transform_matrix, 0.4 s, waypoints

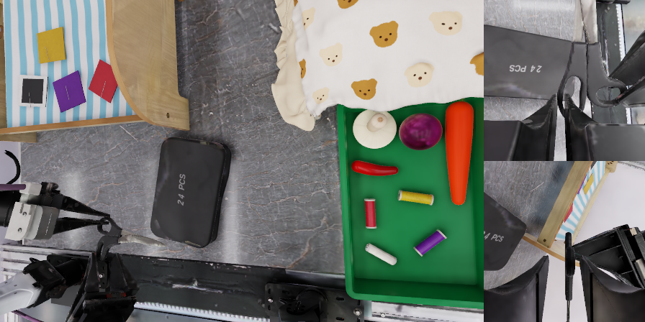R 117 35 235, 56 66 -50, 22 46 86, 36. L 195 42 232, -20 -77 -61, -97 5 25, 7. Camera 301 -349 675, -1 29 -96, 1 -96 -29
right matrix: -0.798 0.219 0.562 0.117 0.592 0.465 0.659 0.035 -0.117 0.858 -0.500 0.235; gripper: 0.036
left matrix: 0.157 -0.968 -0.198 0.195 -0.635 0.054 -0.770 0.042 0.756 0.246 -0.606 0.232; gripper: 0.007

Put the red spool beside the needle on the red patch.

right matrix: -0.466 0.619 0.633 0.121 0.883 0.282 0.374 -0.087 0.053 0.733 -0.678 0.228; gripper: 0.037
left matrix: 0.399 -0.916 0.053 0.188 -0.650 -0.323 -0.688 0.038 0.647 0.240 -0.724 0.194; gripper: 0.000
